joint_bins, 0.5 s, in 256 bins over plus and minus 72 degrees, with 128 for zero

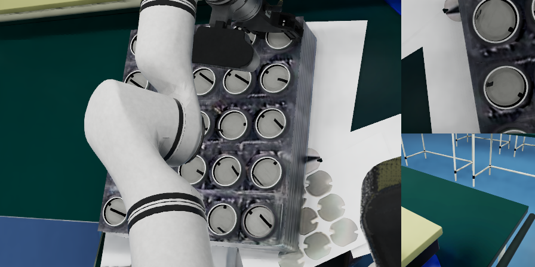R joints 12 116 -44 -115 -132 -92 147, 430 -317 200, 79 23 -58, 28 -96 1, 62. L joints -80 -97 107 23 119 82 13, 486 151 94, 11 -6 -99, 50 87 0, 50. Camera -5 1 936, 39 32 -87, -20 -89 -42

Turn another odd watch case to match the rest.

128 128 128 128 128 128 128 255 138 140 128 158 125 147 133 226
